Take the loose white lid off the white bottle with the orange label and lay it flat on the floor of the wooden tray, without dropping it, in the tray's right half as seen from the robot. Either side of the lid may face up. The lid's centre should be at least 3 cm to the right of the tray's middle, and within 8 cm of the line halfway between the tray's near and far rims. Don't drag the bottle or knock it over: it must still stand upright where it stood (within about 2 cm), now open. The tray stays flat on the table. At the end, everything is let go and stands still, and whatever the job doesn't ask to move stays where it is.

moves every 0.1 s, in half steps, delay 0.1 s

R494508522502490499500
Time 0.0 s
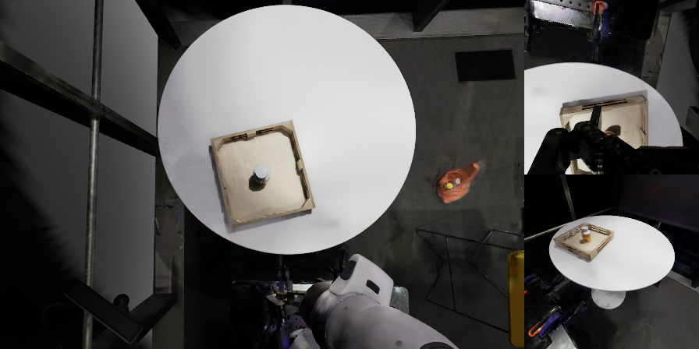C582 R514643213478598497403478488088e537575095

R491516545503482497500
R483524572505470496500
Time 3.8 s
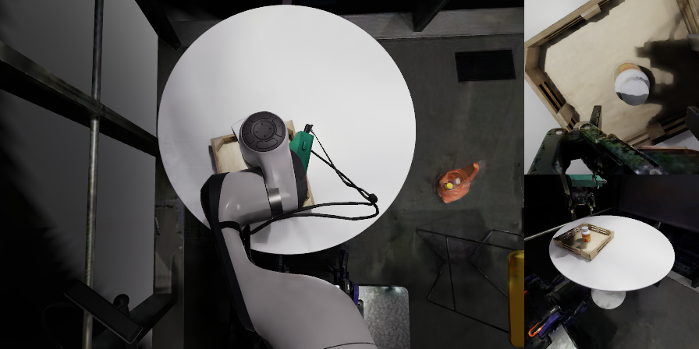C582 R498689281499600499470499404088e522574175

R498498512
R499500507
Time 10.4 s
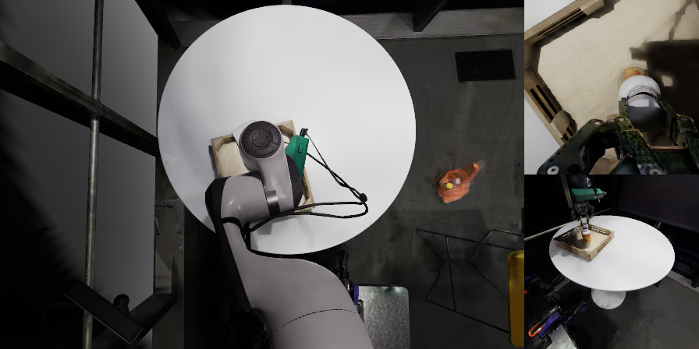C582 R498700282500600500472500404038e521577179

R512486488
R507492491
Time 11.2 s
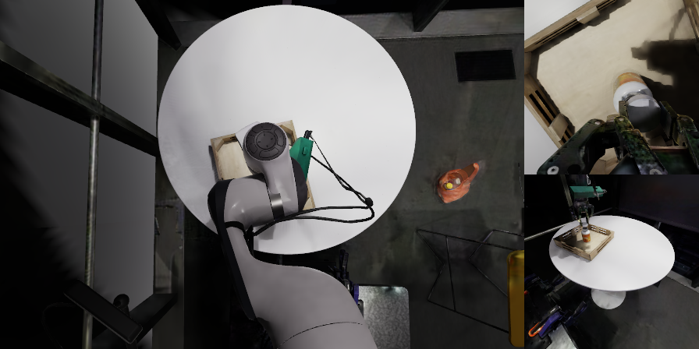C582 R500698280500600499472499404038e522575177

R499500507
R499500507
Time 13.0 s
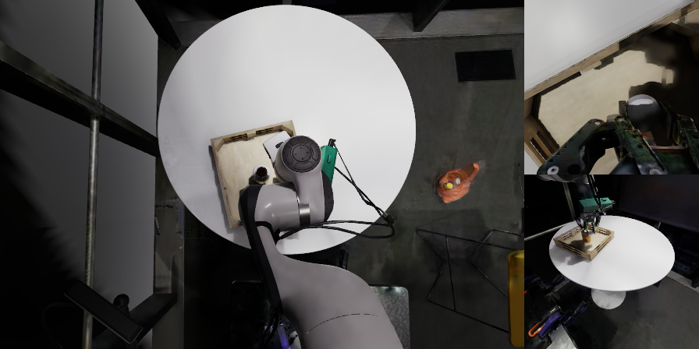C582 R517706276501600500473501404038e526575178

R507580495
R504562498
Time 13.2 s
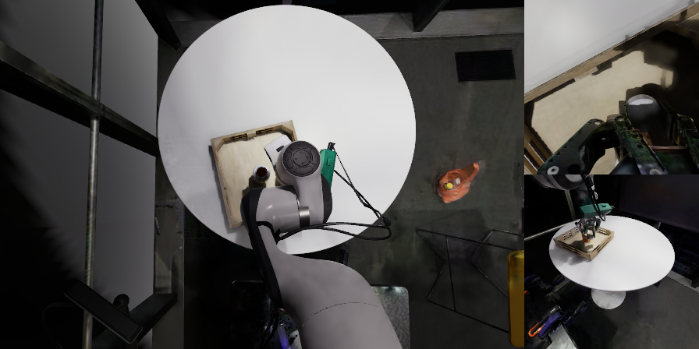C582 R517712275501600500473501404038e526577180

R502552499
R500544500
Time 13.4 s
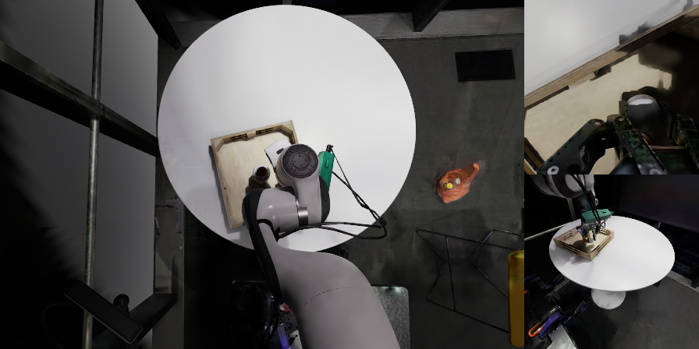C582 R518717275501600500473501404038e526578183

R501538502
R499534503
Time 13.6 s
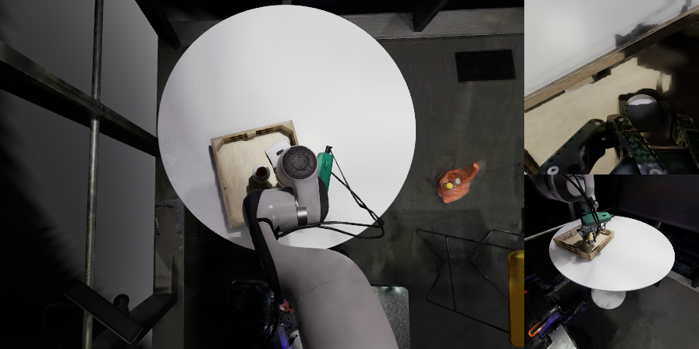C582 R518719275502600500473501404038e525580184

R498532501
R498528501
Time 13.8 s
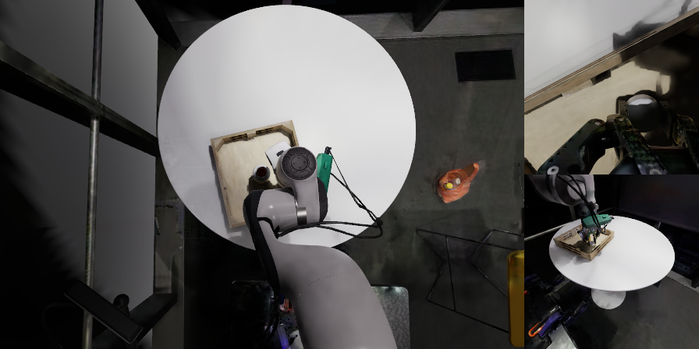C582 R518722275502600500473501404038e525580185

R496526502
R496526502
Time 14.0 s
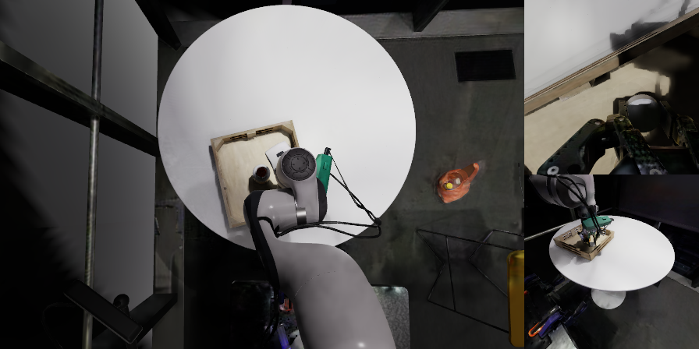C582 R518723275502600500473501404038e525581186

R497526503
R497522503
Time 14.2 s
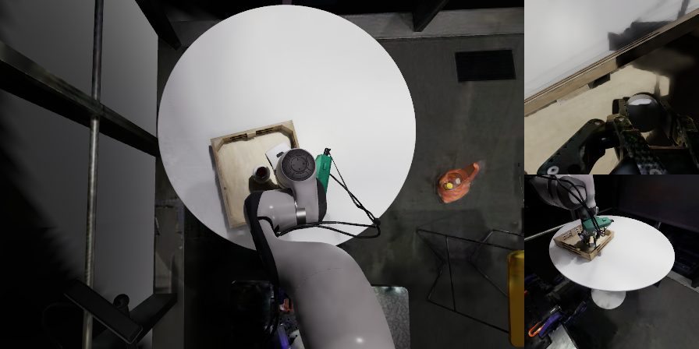C582 R518725275502600500473501404038e525582187

R497516503
R495510504
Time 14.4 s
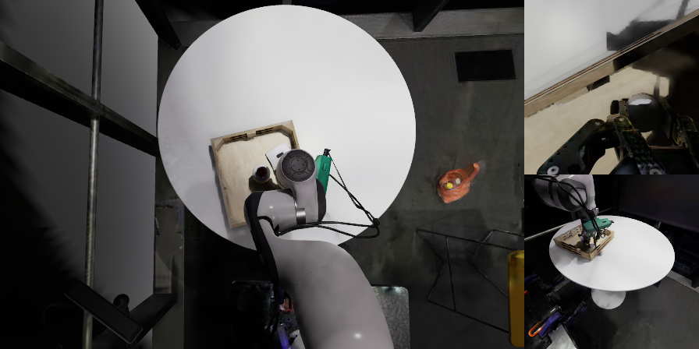C582 R518726275502600500473501404038e525582188

R495506504
R495506504
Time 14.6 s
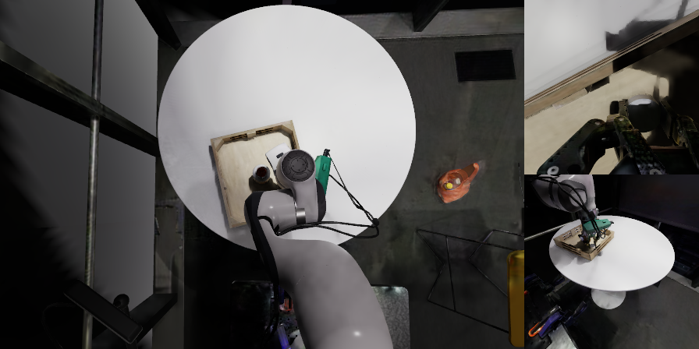C582 R518726275502600500473501404038e525582188

R495506504
R498506505
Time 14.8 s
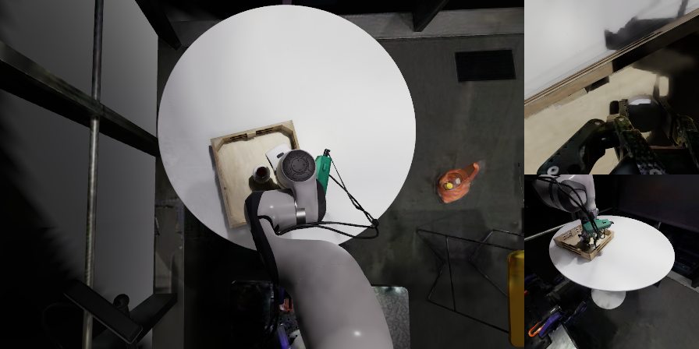C582 R518726275501600500473500404038e525583188

R498504505
R499502503
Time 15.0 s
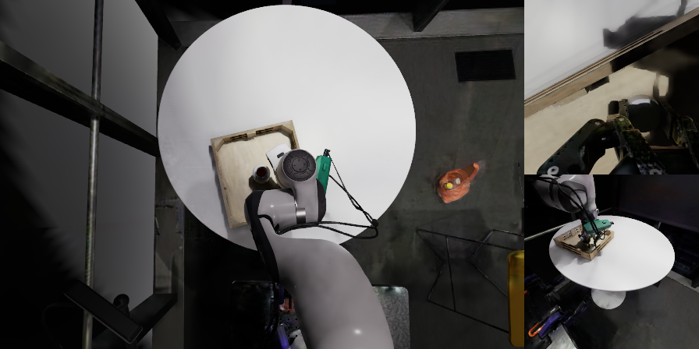C582 R518727275500600500473500404038e525583188

hold
hold
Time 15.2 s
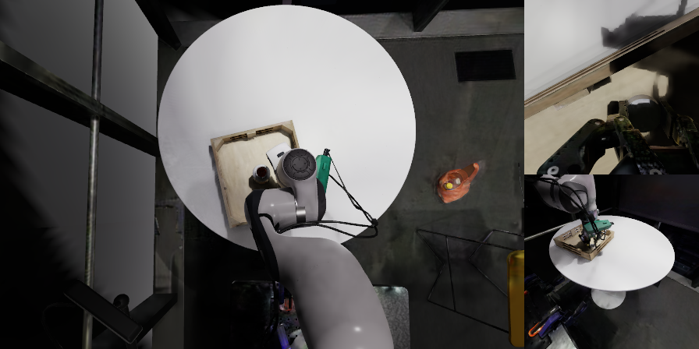C582 R518727275500600500472500404038e525583189

hold
hold
R500498500500500500540
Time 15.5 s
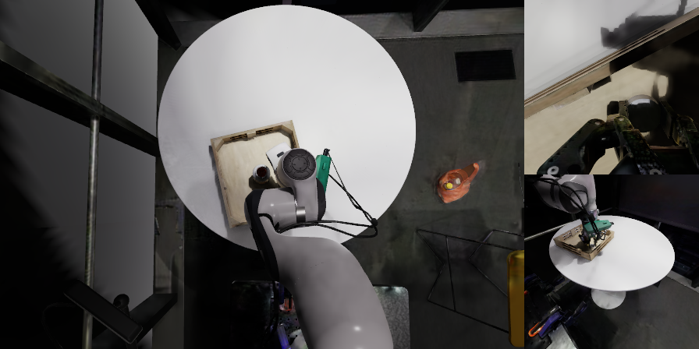C582 R518727275500600500472500404038e525583189

R500496500500500500540
R500482500500500500540
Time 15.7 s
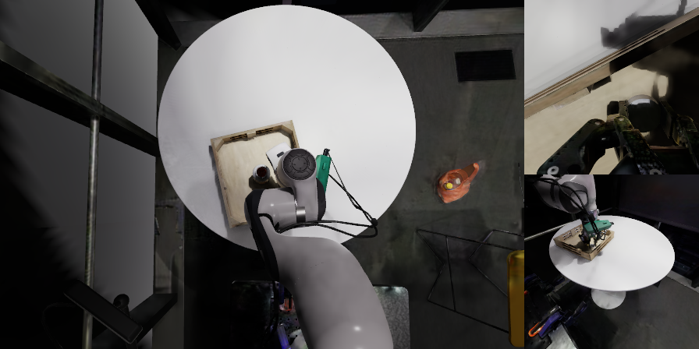C582 R518727275500600500472500404042e525583189

R499466498500500500540
R501422497498500501530
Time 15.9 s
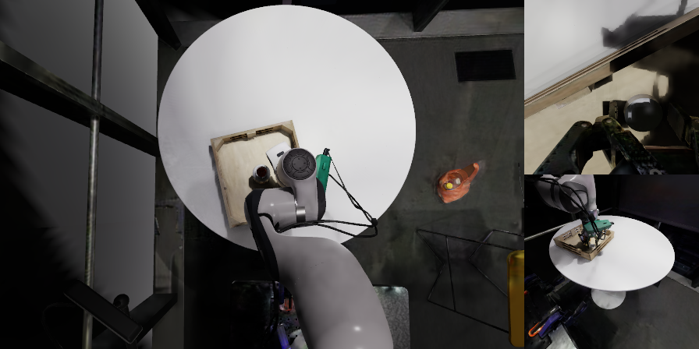C582 R518727276500600500473500404064e525583189

R501382493498500501518
R502342488498500501505
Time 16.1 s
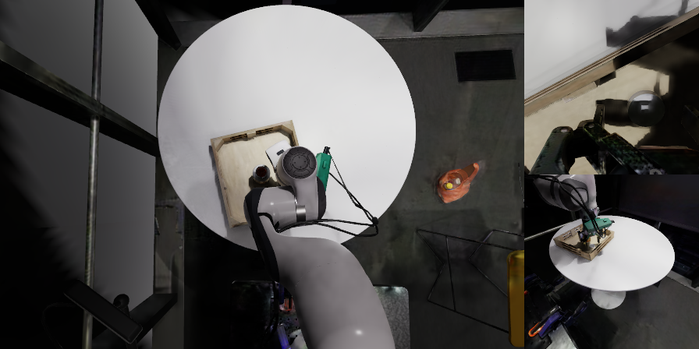C582 R518724277500600501473501404085e525582187

R502320484
R504362479
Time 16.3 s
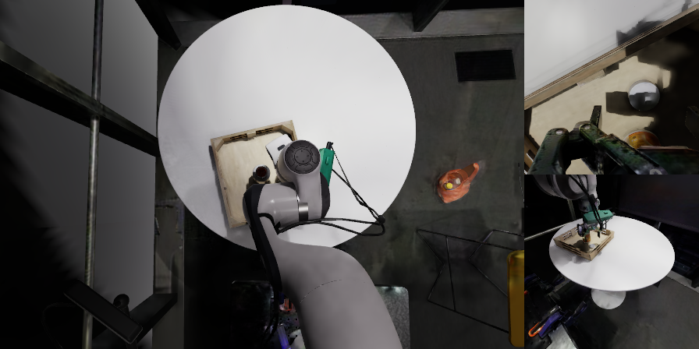C582 R517710278499600501472501404087e526577181

R505416476
R508468477
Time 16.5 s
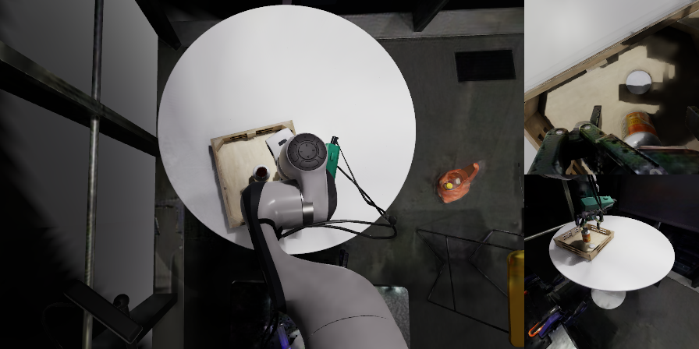C582 R517699278499600502472502404087e527574175

R508500477495500498500
R510510478494500496500
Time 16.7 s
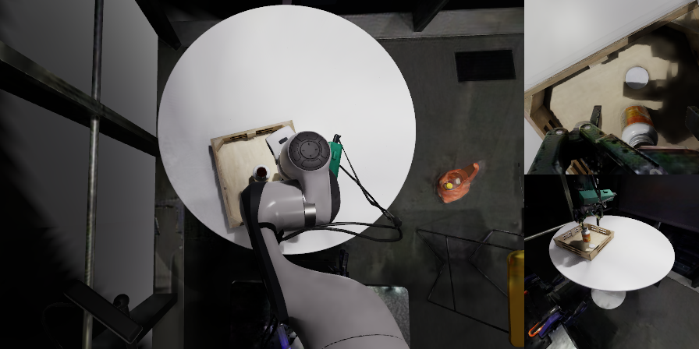C582 R517698278498600502472502404087e527573174

R509508481495500498500
R507504486
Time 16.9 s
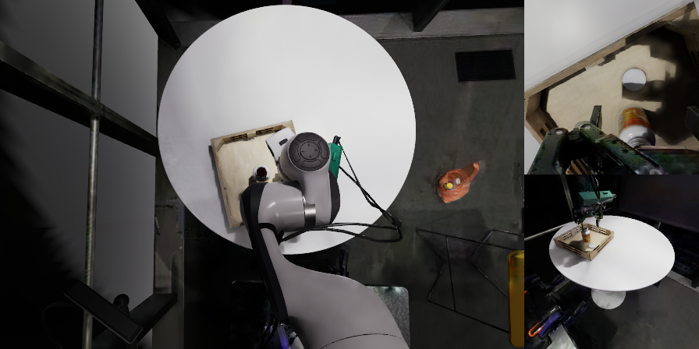C582 R517699277499600501472500404087e527573174

R508500492
R505496496
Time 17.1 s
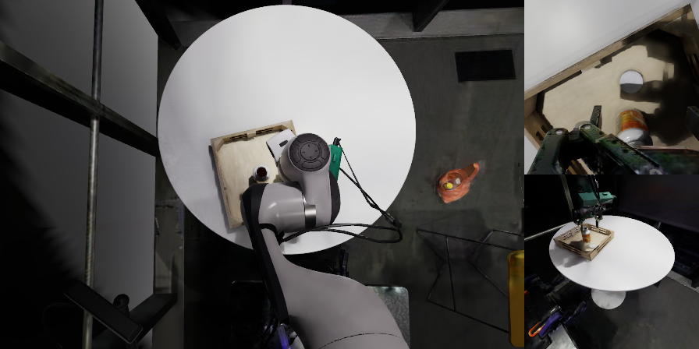C582 R517700276499600500472499404087e527573174

R504496498
R504496498
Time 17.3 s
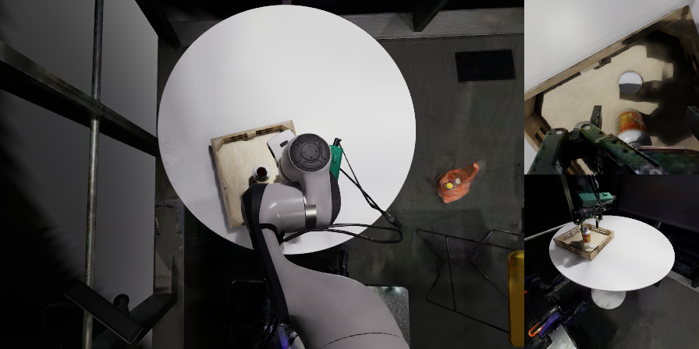C582 R518700275499600500472499404087e527573174

R502494499
R502494499
R502496499
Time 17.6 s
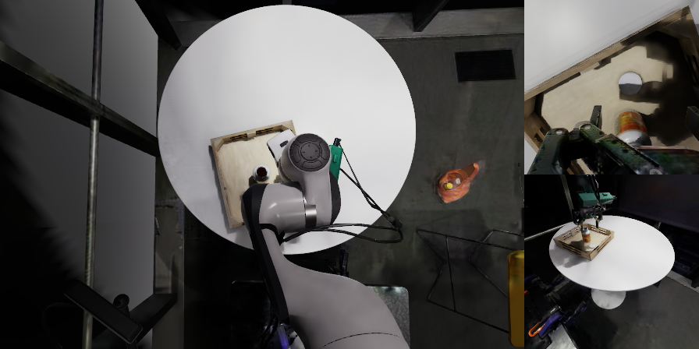C582 R518700275499600499472499404087e527573174

R502496499
R502496499
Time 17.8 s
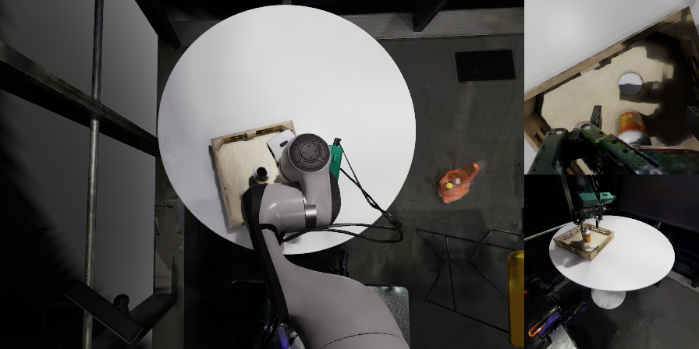C582 R518700275499600500473499404087e527573174

R502496499
hold
hold
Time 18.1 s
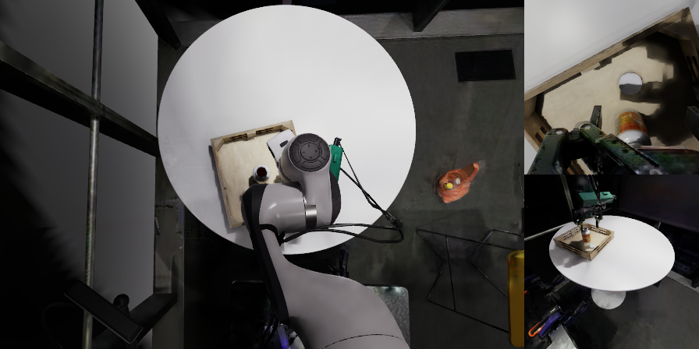C582 R518700275499600500473499404087e528573174

hold
hold
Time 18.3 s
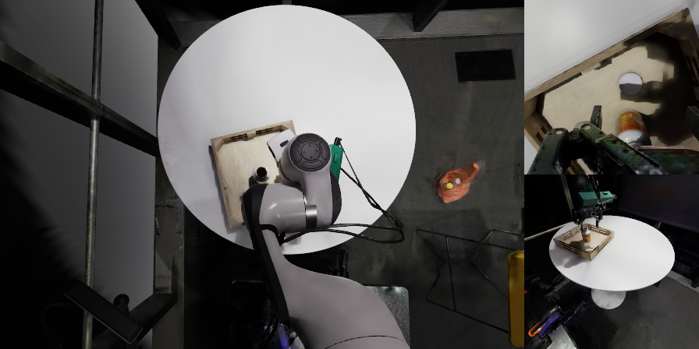C582 R518699275499600500473500404087e528573173

hold
hold
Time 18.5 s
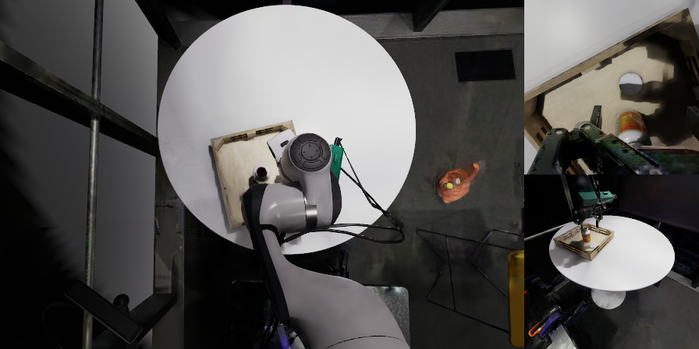C582 R518699275499600500473500404087e528573173

hold
hold
